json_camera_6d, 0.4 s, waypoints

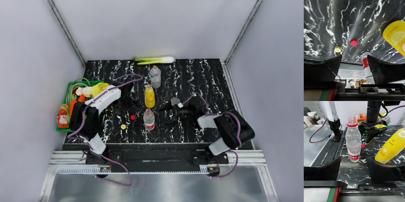R 56 90 899, -99 10 1, -8 -84 54, 88. L -132 69 977, 6 44 90, 91 -40 13, 87. Camera 958, -2 -51 -86
{"right": {"position": [0.056, 0.090, 0.899], "rotation": [-0.065, -0.532, -0.844, -0.078, -0.841, 0.536], "gripper": 0.088}, "left": {"position": [-0.132, 0.069, 0.977], "rotation": [-0.418, -0.806, 0.420, 0.906, -0.401, 0.132], "gripper": 0.087}}

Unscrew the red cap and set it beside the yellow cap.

{"right": {"position": [0.054, 0.086, 0.895], "rotation": [-0.059, -0.525, -0.849, -0.083, -0.845, 0.528], "gripper": 0.088}, "left": {"position": [-0.131, 0.070, 0.979], "rotation": [-0.417, -0.803, 0.425, 0.906, -0.401, 0.131], "gripper": 0.088}}
